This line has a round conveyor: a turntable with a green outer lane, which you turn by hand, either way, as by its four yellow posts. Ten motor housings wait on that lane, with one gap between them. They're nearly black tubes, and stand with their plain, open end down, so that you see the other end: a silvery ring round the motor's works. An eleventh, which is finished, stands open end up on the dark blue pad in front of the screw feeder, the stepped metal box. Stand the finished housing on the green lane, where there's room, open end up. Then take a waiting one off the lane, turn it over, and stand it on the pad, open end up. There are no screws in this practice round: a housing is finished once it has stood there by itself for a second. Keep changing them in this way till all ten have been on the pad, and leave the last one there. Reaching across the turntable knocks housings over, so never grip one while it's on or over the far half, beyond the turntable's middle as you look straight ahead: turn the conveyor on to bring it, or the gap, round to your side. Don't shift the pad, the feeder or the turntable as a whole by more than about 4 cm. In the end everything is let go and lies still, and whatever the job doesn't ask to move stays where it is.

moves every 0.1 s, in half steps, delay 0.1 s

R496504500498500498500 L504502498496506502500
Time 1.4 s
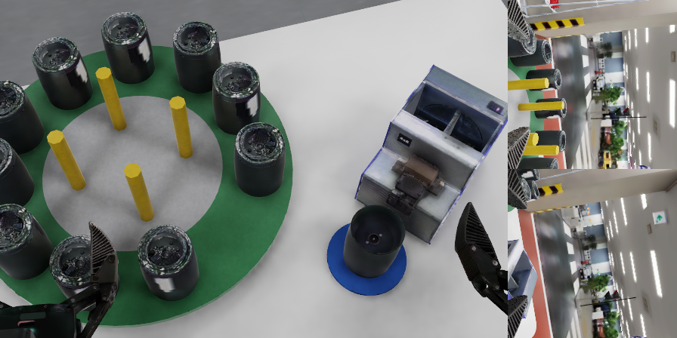C560 R568650340472492596594517529095e584641192 L445659333489502599599506511095e440648183

R492510499496498498500 L510506499492510503500
R480520496491496495500e550484500 L519508496483518506500
R472530495487496492500e568478502 L529514493477526509500e439482503
R461538489481490488500 L529510493477530511500e430480510
R459542489476490485500 L533512494477530509500
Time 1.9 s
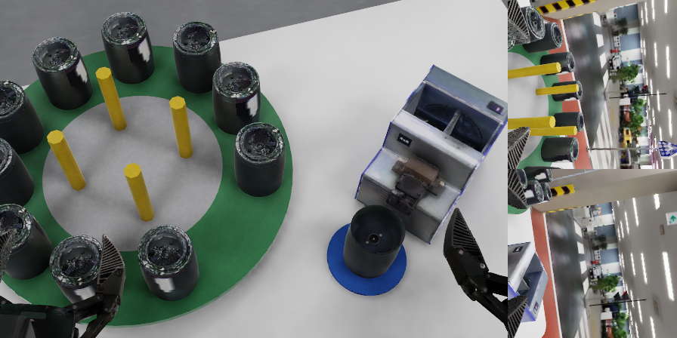C560 R563657339469503595594515530095e593638193 L451663332507519598599511491095e431646184

R461538491472490481500e572476518 L533508494477530509500
R459538491470488480500e579476531 L533510492477530511500
R459536487470486478500 L529508493479530512500
R463534490470486480500 L531508493479530510500
R466526494470486480495 L527508495477530511495
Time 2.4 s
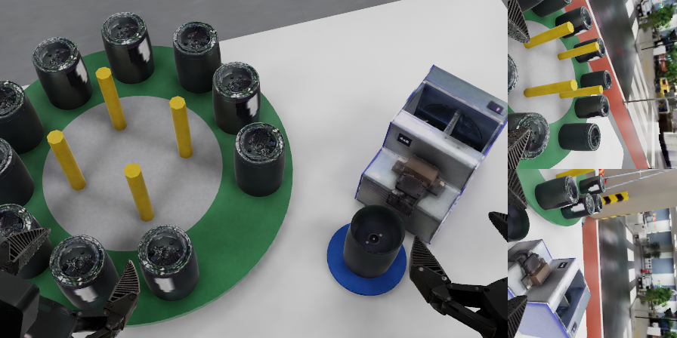C560 R554669336464536586593508536095e606636201 L460668329530542586591514461095e417642193

R472522497470488478495 L529506495477530511495
R476514499472488479493 L529504495479530510493
R478510499472488479495 L527506495477530509495
R489498507485492488500 L512504499487516507500
R489494511491494491500 L510500503489516507500
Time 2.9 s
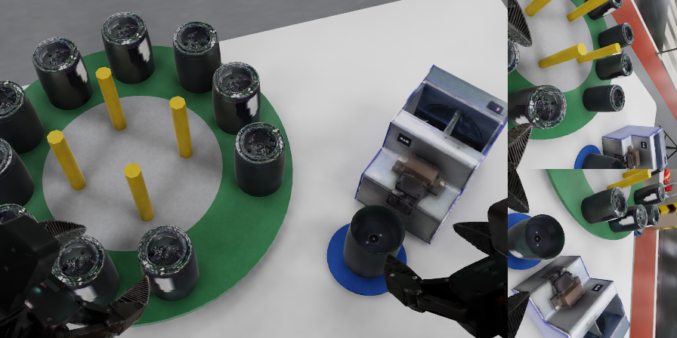C560 R549675334465562570590502544087e610641220 L465670327544560567578511439088e407637209

R490512497483494488500 L519512492481522508500
R490504503487494490500 L510504499487518507500
R491500507493496495500 L510502499489516505500
R492506503493498495500e501500540 L513508493485516506500
R490510499491498495500e505498541 L512504497485518506500
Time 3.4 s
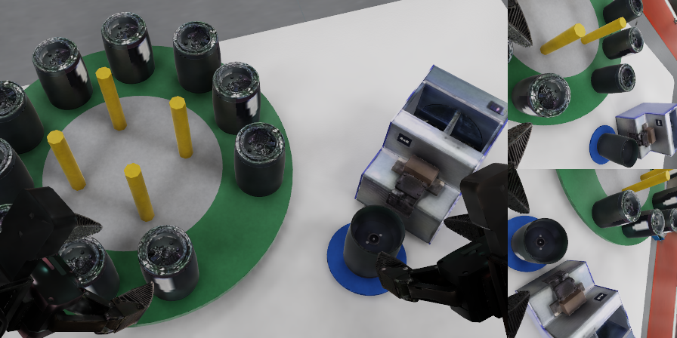C560 R546678333467572561588501547087e606644232 L469673325550571550567505426088e403633221

R498508502493498493500 L510502499489514505500
R496506502494498495500 L504504498491512505500
R492506501496498498500e507494525 L507506495489514505500
R494504501e514490516 L502504500494508503500
hold
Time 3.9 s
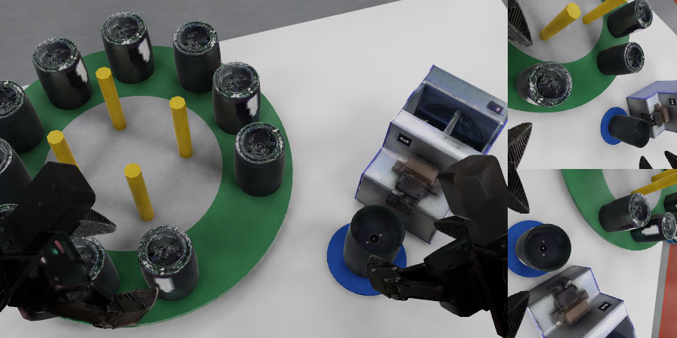C560 R545680333469576557587500549087e607644238 L471674324553576538558500418088e401629230

hold
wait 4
R493512505 L507512505
R484526512 L515526510
R475544521 L526542515
R471556529e514486532 L532552520
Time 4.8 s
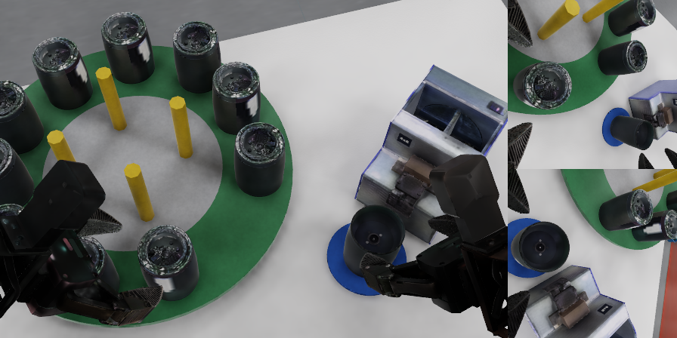C560 R543684336469576557588500548087e608643240 L473679326553576538558500418088e403630232

R478544520e517484530 L526540515
R490536515 L521528510
R488530519 L516524516
R492522513498500500460 L513518510
R496510504498500500460 L506508503
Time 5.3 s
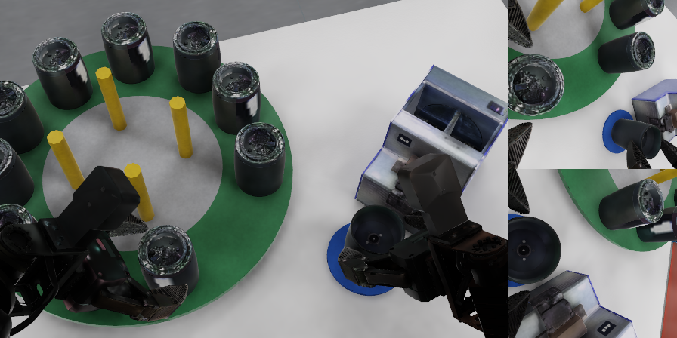C560 R539693341469577556588500548083e609641245 L479687329553576537557500418088e407633234

R498500504500500500464
R500500500500500500478
R500482500500498500478
R500466500500496500478
R487444505502484500490e526472539
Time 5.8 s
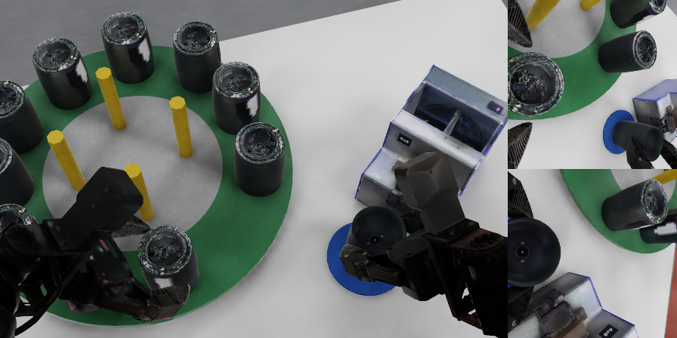C560 R539691340468578554587501550069e610640248 L479687329553576537558500418088e407634235

R479434508504472500490e540452557
R463450510504464498490
R443472506502460500490
R431490504500468500490
R432494510502480498490
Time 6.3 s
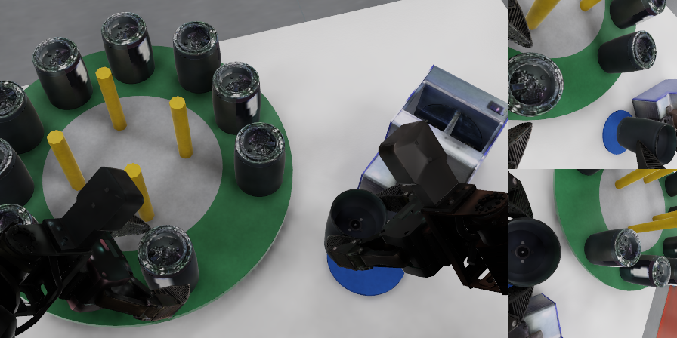C560 R528682341454577544569500572069e613633260 L479687329553576537558500418088e407634235

R429496506502486500490
R427496506502492502490
R427496508e451510541
R423494507e447508542
R445494506
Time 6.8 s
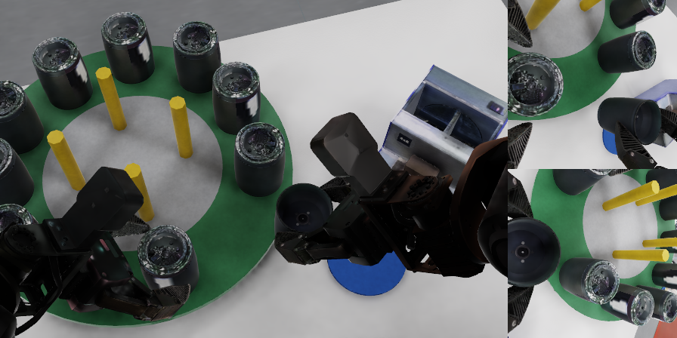C560 R510682342451577542565500576069e603635270 L479687329553576537558500418088e407634235

R443498506
R435502507
R441498503
R453506505e473494523
R459518507e477492524
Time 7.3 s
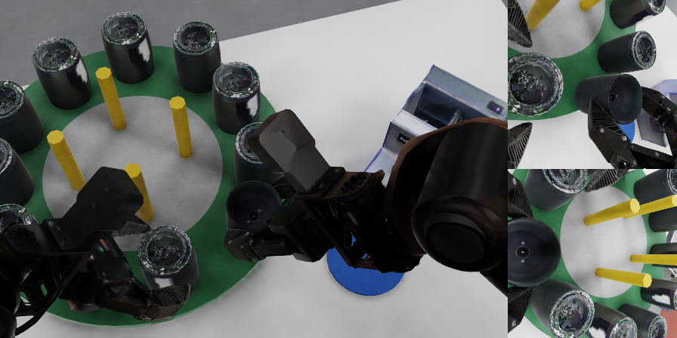C560 R497683343451576542565500576069e592637275 L479687329553576537558500418088e407634235

R470520503
R482516502
R492508503 L500500500498500502466
R494502499 L500498500498500502466
R496498500500498500515 L500498502500500500463
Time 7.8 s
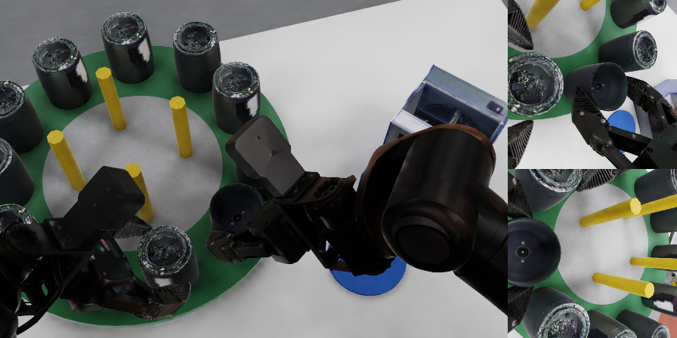C560 R493687344451577542565500576069e590637277 L479687329552577537558500418069e407634235

R496498500500498500514 L498500500500500500478
R505488494500500500513 L500488498498500498478
R514480487500500500506 L500478498498498496478
R525458475498502504500e535488496 L506454499496492485490
R538442466495504507500e548484489 L510436499493486477490
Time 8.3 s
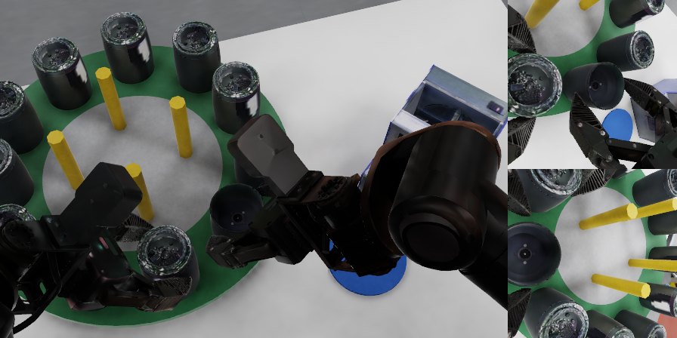C560 R495682340450577540564502576083e593636275 L480683328555575536559495420069e409635234

R538446470492506515500 L514442502489482471490
R528456469487508523500 L516456500490480467490
R522472470483512528500 L515470496488478466490
R515478476482514532500 L513478493486478466490
R515484474480514532500 L515476496488480466490
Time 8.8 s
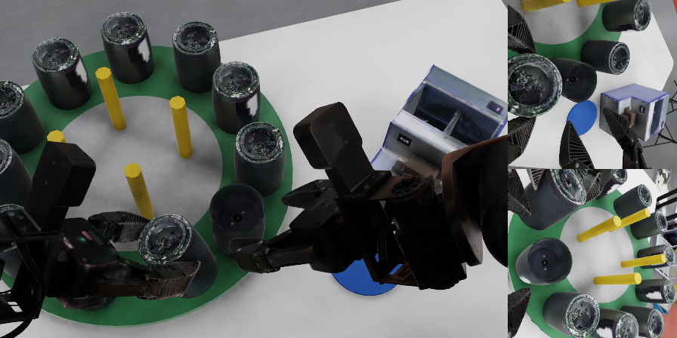C560 R501671333437569537568525569083e604636267 L484673327568562539567469432069e415641230

R515484472480512532500 L515478496488478466490
R515484476480512532512 L515478496486478466490e537528472
R515484474478514532512 L515476494486480464490e535524474
R515484476478514532510 L508478499488480466490
R515484476480514532505 L513478495486480466490
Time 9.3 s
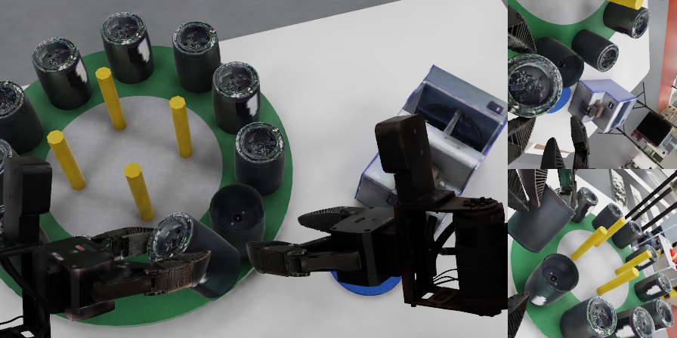C560 R503665327423554533563556554093e611638252 L488667326577545546564442450069e426649223

R515484478480514532500 L513478493486480464490
R513484475480512534500 L511476495486478464490e542518467
R513484477480512534500 L511480495486478466490e534512464
R512486479478514532500 L509482495486480466490
R512486481478514532500 L513480495486480464490
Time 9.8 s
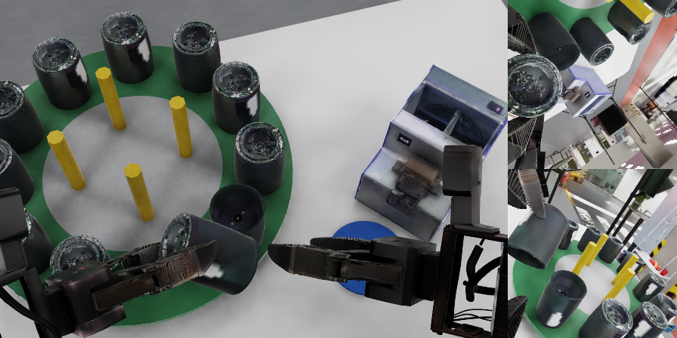C560 R506660322413535535547581536095e613639236 L492662324579528555550419469069e439654215

R512486481478514534500 L511478495488480466490
R514488483478514534500 L511478493488480466490e532504453
R512490483480514532500 L511478493486480464490e520500446
R512488485480514532500 L513490489484482466490
R512488483478512534500e490498450 L517484490486482466490
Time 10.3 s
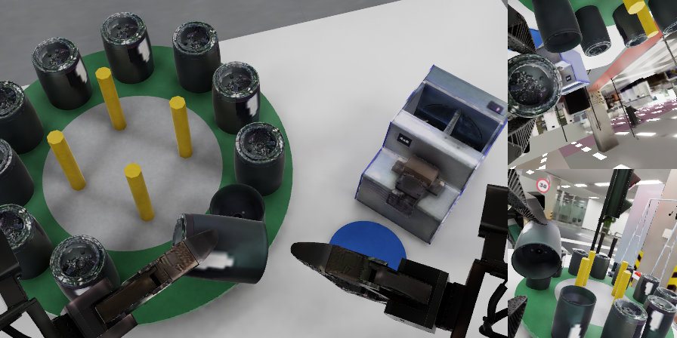C560 R508655318410515541523596516095e610641223 L495657323573512567528405487069e451655205

R514490485480512532500e491496455 L513478493488480466490e532492445
R512492485481512528500 L511478493488480466490e513490437
R510492487486508520500 L516488488489486471490
R507494491490506515500 L515490490491490477490
R504496496495504507500 L508488497496494485490e489494475
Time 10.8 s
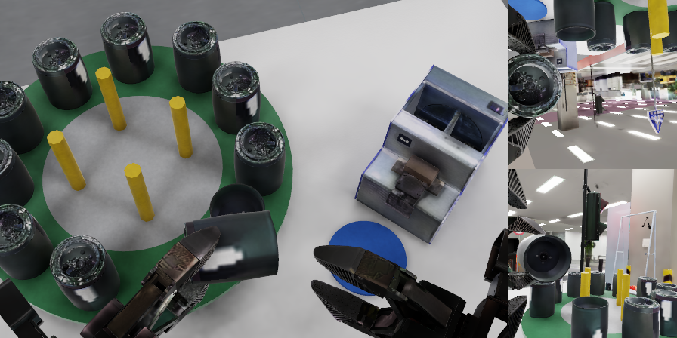C560 R511652315412501548502600501095e608641214 L496654322563502578503400500069e458654194

R502500496 L508490497e468496484
L507494495
L506492497
L504492498
L504492500
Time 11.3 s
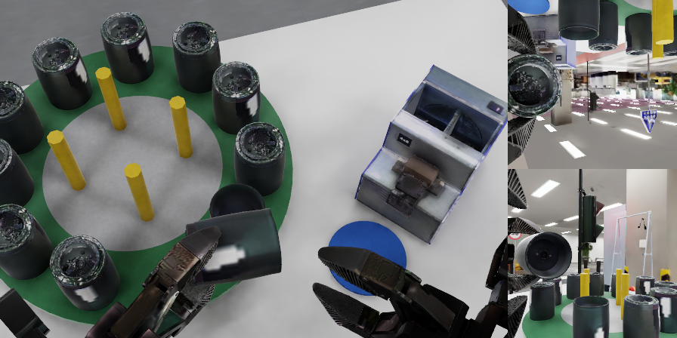C560 R511652315412501548501600500095e607640212 L496653322562501578501400501069e455653191

L504494498
L502496500
hold
hold
hold
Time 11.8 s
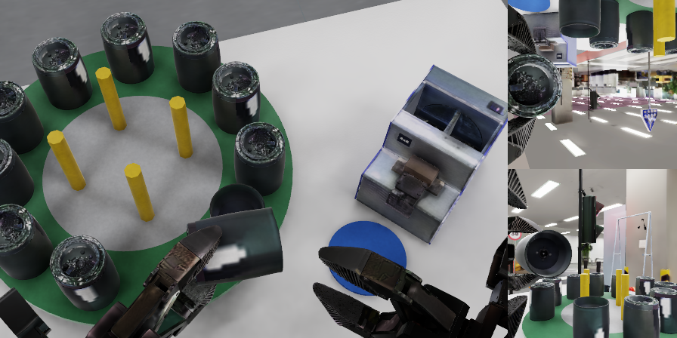C560 R511652315412500548500600500095e606641213 L497653322563500578500400500069e454653191

R485500508
R472502517
R453502527 Le462496494
R442504536 Le451494490
R457500525 L502502496
R470500519500500500479
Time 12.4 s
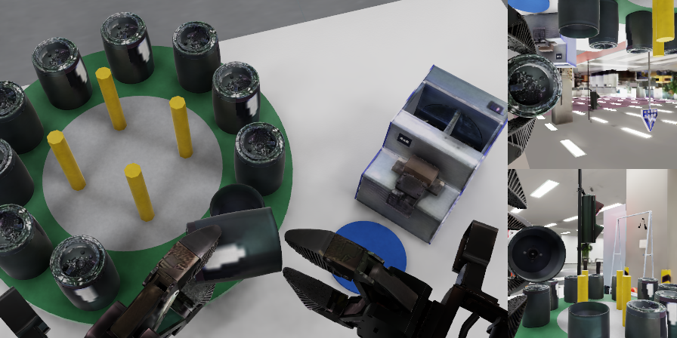C560 R501652320412500548500600500095e601645218 L497652322563500577500400500069e449653190

R472504517500500500479 Le452492495
R477500511500500500460 L496502502e438490493
R489502507500500500464 L504504496
R496500504500500500475 L504500498
R498500502500500500478 L504502496e458492497
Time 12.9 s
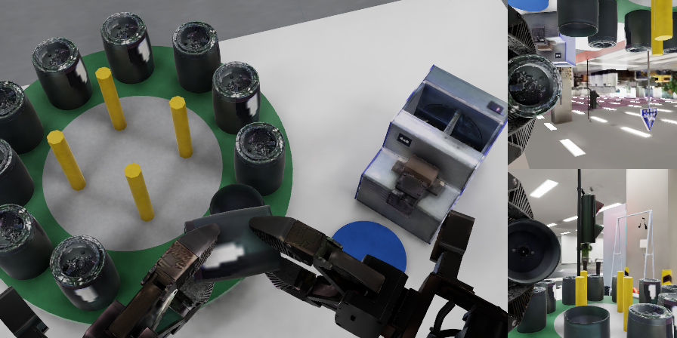C560 R498653323413500548500600500069e598647221 L496652322562500578500400500069e443651189

R498500502502500500478 L501502494500500500519e450488494
R498500500502500500478e509496507 L499500490500502500519
R502500504503498494490e515494510 L483500474500502500516
R506500503503496490490 L460506461500500502508
R521498510510496479490 L447506468503502512500
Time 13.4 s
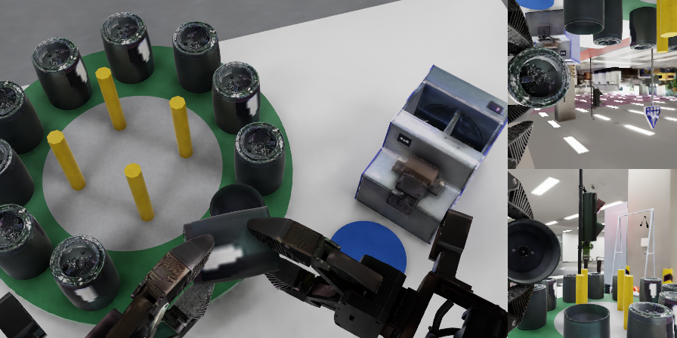C560 R498654323412503547504600500069e601646223 L494651317564499577500400499087e436649188

R533500514514494469490 L446502480508508521500
R544496519518494464490 L450490510515512528500
R550496522518494464490 L456488533516514532500
R552500524518492464490 L456480547518514534500
R554504524516492464490 L456476551520514535500
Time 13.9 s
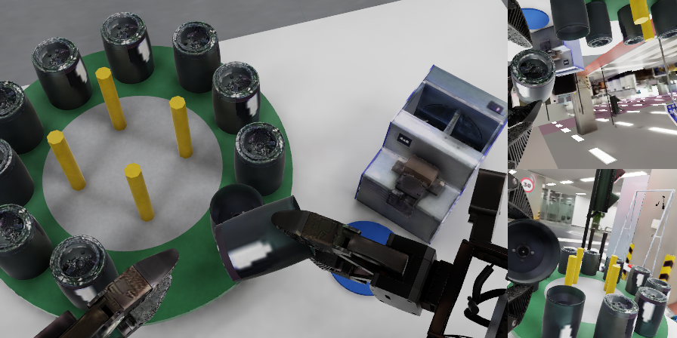C560 R509656327414525544534593514069e611641230 L486650317573507568522403487087e422645194

R553512526516492464490 L456478551520516535500
R554518524518492464490 L458484552520516535500
R555530526518492462490 L458494552520514535500
R555538526516494462490 L460500548518514534500
R550546524516494464490 L463508544518516532500
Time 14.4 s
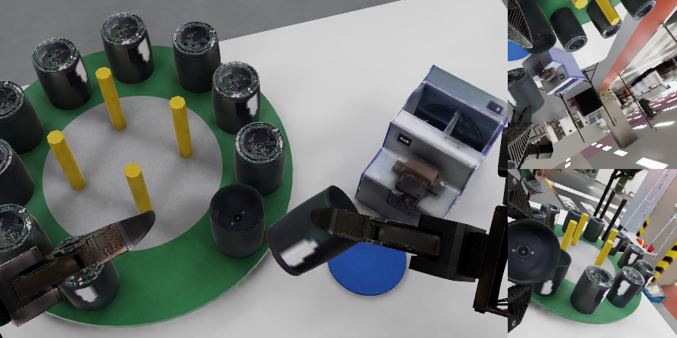C560 R522663332423547543561574529069e620633239 L478648328579519558545417466087e409639212

R546554521514494465490 L465510542519516530500
R527534511508494479490 L474508531512508519500
R523534511509494477490 L475510527514508522500
R531548514514494469490 L471522529517514530500
R531554514516492464490 L466524534520516533490
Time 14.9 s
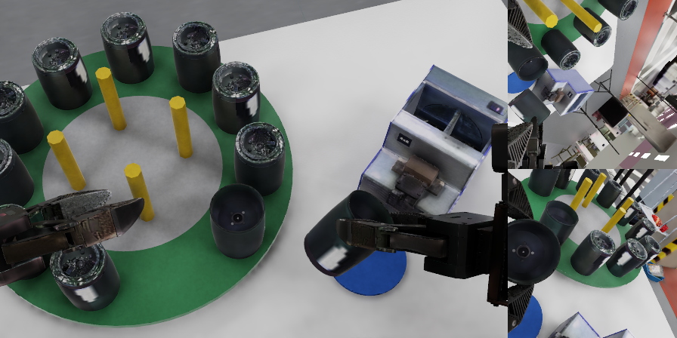C560 R532675336436562546577551539069e623629244 L472652335581531550556435450087e403633224

R525550509514490463490 L468526535520516533490
R517540508514490463490 L471534527520516533481
R513536508516492464490 L473534525520518533485
R506530505516492464490 L473536521518518534479
R502526500514492467490 L476532519518518532485
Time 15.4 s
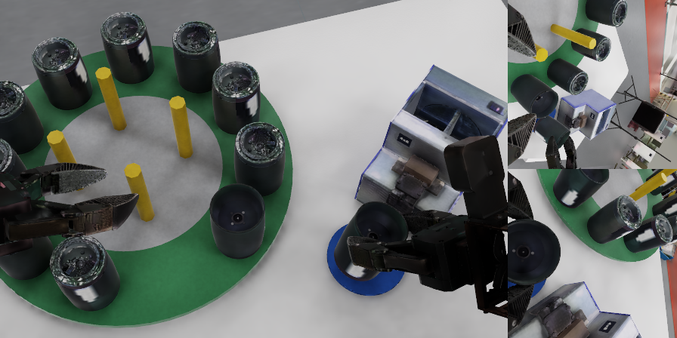C560 R538688338457575551586516549069e623628248 L467662341577547544562461432066e400627233

R496510502510494481490 L481516510514512520490
R496508502508494487490 L481516506512510519500
R500510504505496489490 L479518508514512522500
R498508504505498489490 L483514508514514520500
R498506504505498494490 L481512506512512519500
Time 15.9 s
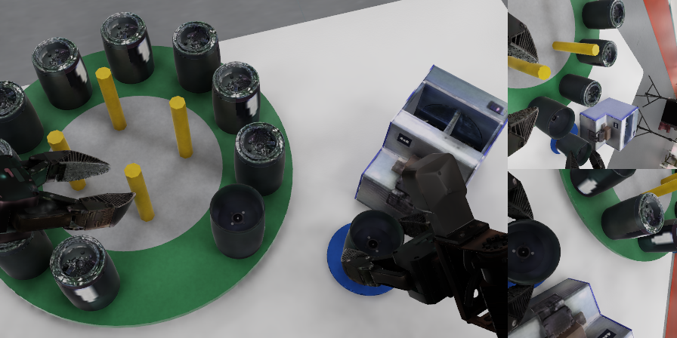C560 R538691338465577554585501553069e621630251 L465666345572556541560480423056e399624237

R500504504 L481510504512512519500
R504508500 L481508504512512519500
R504508500 L484508500510512515500
R504510498 L486504500510510515500
R504510498 L484506500510510515500
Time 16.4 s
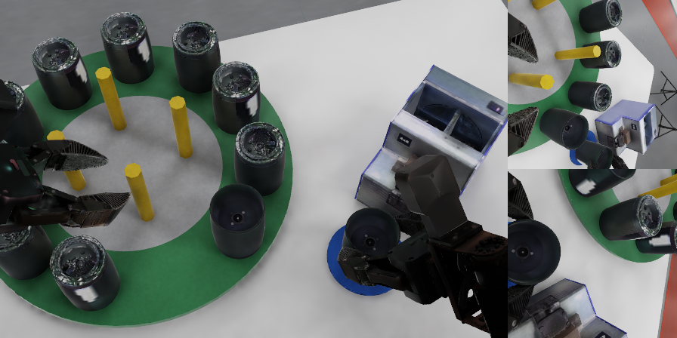C560 R537690339465576555585500553069e620630252 L462668347566563541556495417056e399622239

R506510499498500498519 L488502497507508509500
R506510499498500498519 L489502493502504504500
R504508498498500498516 L489502493
R502502500500500500508 L489502493
L491504493
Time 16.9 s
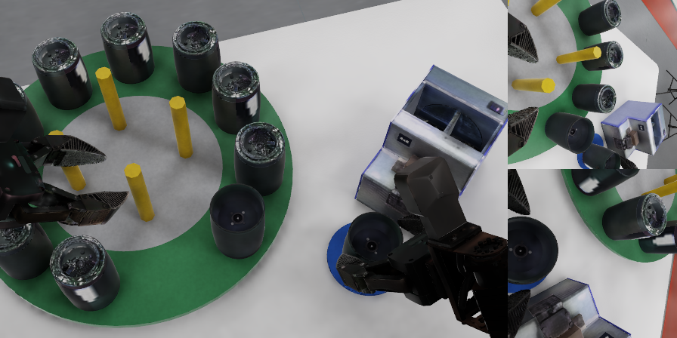C560 R538692339465576554585500553087e620630252 L462668348565565541555499416056e399621240

L491504493
L493502493
L496500496
hold
hold
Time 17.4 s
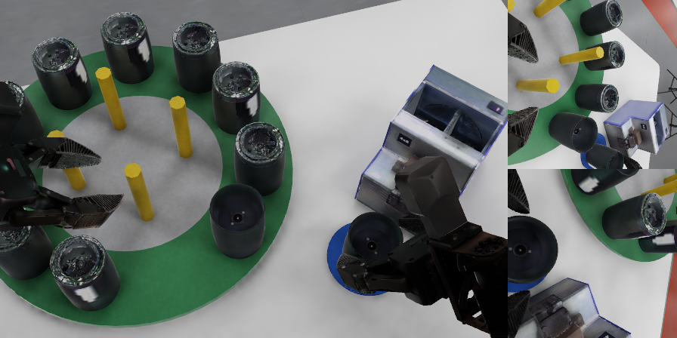C560 R538692339465577554585500553087e620630252 L461669347564565541554500416056e398620240

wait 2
L509510505
L519518512
L534532522500500500486
L541540529502500500486
L536534522500500500473
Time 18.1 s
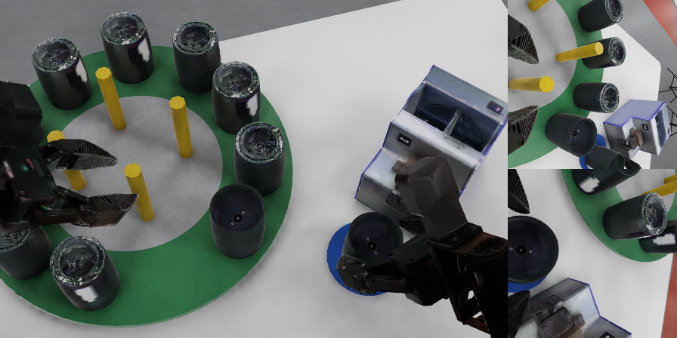C560 R538692339465577554585500553087e620630252 L467674350565564540553500415047e401623242

L522524515500500500479
L507510513502500500470
L501504506500498500479
L500502502500496500486
L504500502500496500490
